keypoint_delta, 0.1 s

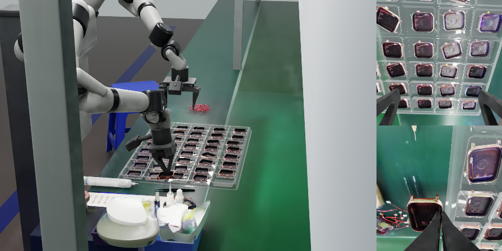R -63 775 1661, 13 99 -3, 15 1 99, 2. L -28 675 1951, -1 100 1, -99 -1 15, 89. Camera 830, 0 36 93, 100 0 0

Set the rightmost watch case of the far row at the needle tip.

R468504501505500504504500495
